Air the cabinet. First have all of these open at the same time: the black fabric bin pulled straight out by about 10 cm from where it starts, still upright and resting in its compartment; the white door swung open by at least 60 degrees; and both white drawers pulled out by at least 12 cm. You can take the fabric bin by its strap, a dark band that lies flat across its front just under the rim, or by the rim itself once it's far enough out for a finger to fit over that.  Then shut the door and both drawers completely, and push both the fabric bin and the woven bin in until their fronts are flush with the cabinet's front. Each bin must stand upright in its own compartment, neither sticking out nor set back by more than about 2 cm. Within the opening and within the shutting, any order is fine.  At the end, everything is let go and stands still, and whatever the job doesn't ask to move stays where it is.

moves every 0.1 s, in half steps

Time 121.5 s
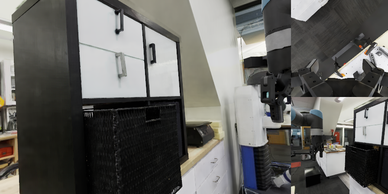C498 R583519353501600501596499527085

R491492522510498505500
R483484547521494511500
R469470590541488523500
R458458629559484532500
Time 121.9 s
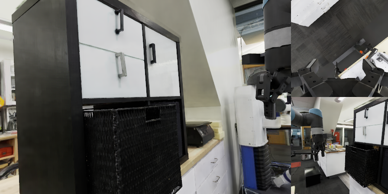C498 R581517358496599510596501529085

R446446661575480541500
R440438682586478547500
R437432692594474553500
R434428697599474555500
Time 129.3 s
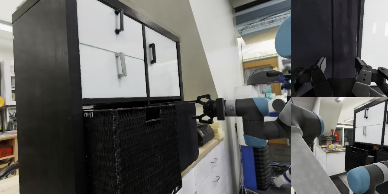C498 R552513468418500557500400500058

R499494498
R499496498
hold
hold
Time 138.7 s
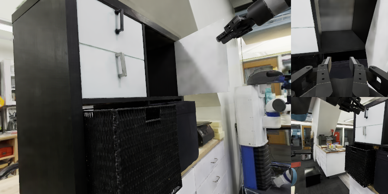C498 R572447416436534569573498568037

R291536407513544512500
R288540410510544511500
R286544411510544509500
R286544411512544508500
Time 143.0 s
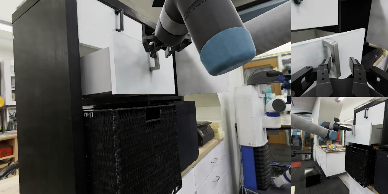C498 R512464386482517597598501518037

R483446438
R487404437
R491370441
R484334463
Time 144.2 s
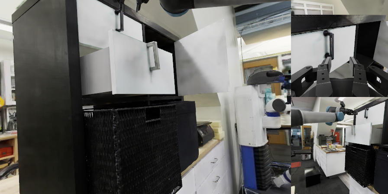C498 R490423393483517597599501517037

R427492619
R460500598
R483502581
R498504563
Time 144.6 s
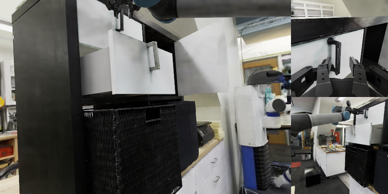C498 R484422405483517597599501517037

R506504551
R516506526
R524506508
R546504481
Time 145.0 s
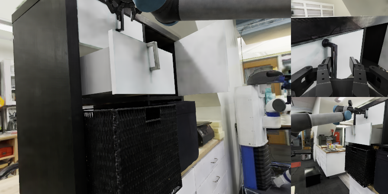C498 R486423408483517597598501518037

R567502462
R592500443
R610500429
R622500421
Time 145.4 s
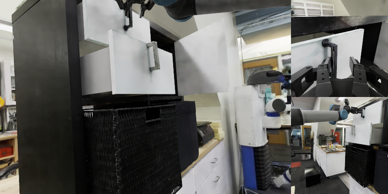C498 R496423402482517597598501518037

R629500416
R616500423
R603500432
R573500454
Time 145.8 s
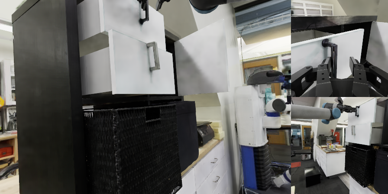C498 R510423392482517597598501518037

R546500470
R524500485
R512500493
R506500498
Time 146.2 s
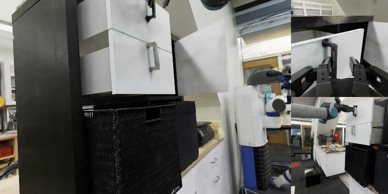C498 R514423390482517597598501518037

hold
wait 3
R491500486
R482500468
R508512448504488499500
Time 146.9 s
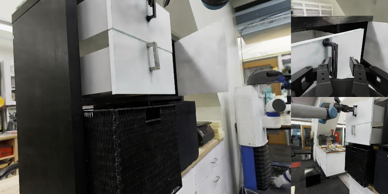C498 R514423388482517597598501518037

R535524434506476500500
R555562471512452504483
R568594511515432507483
R561622561518416508468
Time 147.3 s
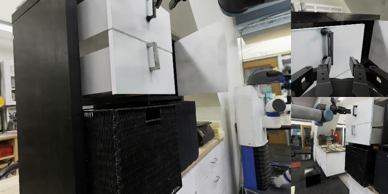C498 R520429385467514593594501534031

R554638593521408509468
R527630601521418509475
R503620601521428509480
R480598589516444509491
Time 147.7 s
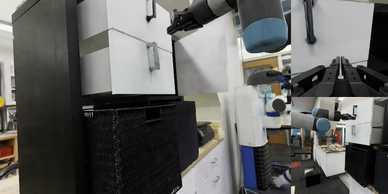C498 R523444397437505578578501563003

R464576575514460508495
R461552555508474505500
R460534542505484502500
R465520532503492501500
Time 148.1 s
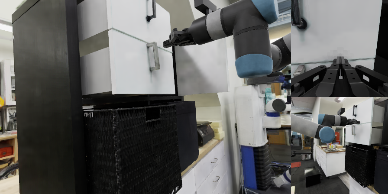C498 R520452404428500569569501572001

R467510525
R468504523
R468502523
R455500529
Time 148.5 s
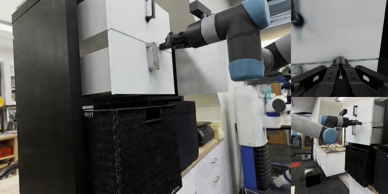C498 R516452407427500569569500573001

R446500537
R430500547
R418500556
R410500561
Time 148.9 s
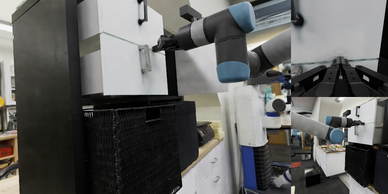C498 R509453412427500569569500573001

R405500565
R403500566
R404500568
R410500563
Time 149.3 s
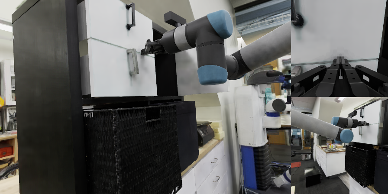C498 R499452419427500569569500573001

R417500558
R434500546
R450502533
R468502523
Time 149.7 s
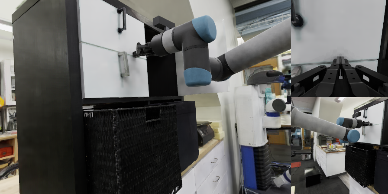C498 R491452425427500569569500573001

R480502514
R486502509
R489502506
R493502505
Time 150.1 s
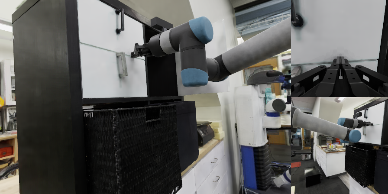C498 R489452426427500569569500573001

R493502505
R496502501
hold
hold
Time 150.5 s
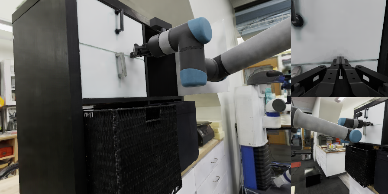C498 R489452426427500568568500573002

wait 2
R524506489497498497499
R548508480496496495499
R598514464493494492499
R638516453490492489499
R677522460488492485499
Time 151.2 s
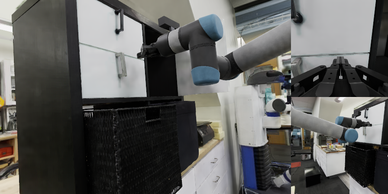C498 R495454424426503567567500574001

R703526467485490482499
R718532483483490478499
R725534496482490479499
R728536505481490477499
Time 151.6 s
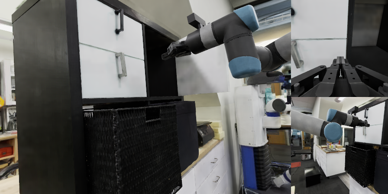C498 R523458422424515563564499577001

R727538510481492477499
R729538513481492477499
R729538513481492477499
R727538514481492477499
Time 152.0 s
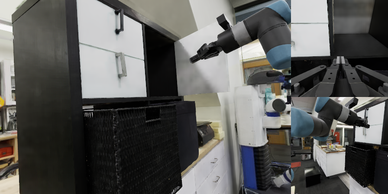C498 R551463424424529559561499579001

R727536514482492479499
R726534523484490480499
R724530530485490482499
R716522554488488485499
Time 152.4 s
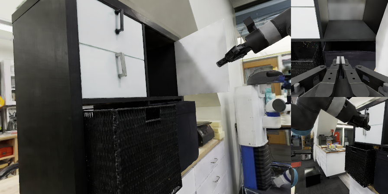C498 R578468428426541553558500581001

R709512574492488490499
R687502601495488493499
R669496623497486497499
R603494639499490498499
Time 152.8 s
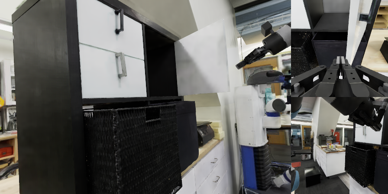C498 R601470440425545548554500584001

R542494647500492500499
R479494634
R436496615
R413498577
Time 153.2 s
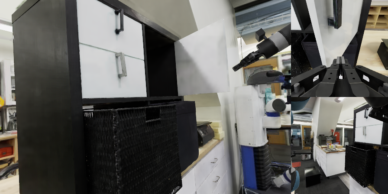C498 R602469456423545546551501586001

R405498544
R405498509
R405496484
R407496468
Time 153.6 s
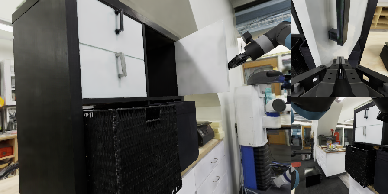C498 R591469459423545545551500586001

R406498460
R399498452500502500499
R391498449
R367498447500504500499
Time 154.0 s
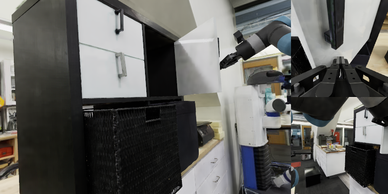C498 R581469455423545545551501586001

R346498446502506499499
R326498456503506503499
R314498464504506505499
R308500482509506512499
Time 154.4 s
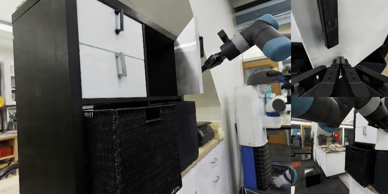C498 R559469449424545547553500585001

R304498494510506515499
R312498510513506519499
R324498520514506520499
R339498532513506519499
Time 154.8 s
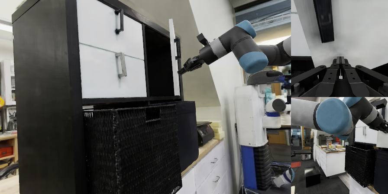C498 R537470450423538551555500583001

R353498540511504519499
R367498545511504517499
R378498550511504517499
R405496542509504512499
